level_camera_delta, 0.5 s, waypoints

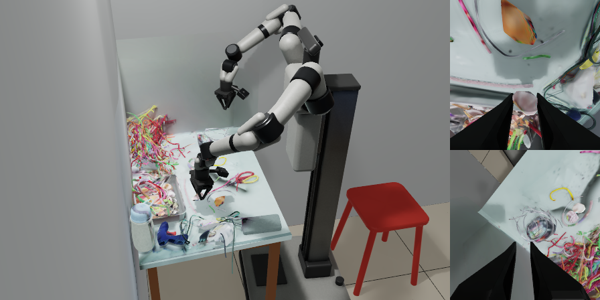R 6 1065 1908, 0 100 0, -53 0 -85, 21. L -97 1206 1449, -7 100 -3, 42 1 -91, 34. Camera 1280, 0 56 83, 100 0 0

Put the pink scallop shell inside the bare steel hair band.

R500500500500500500501 L609513547499498500496
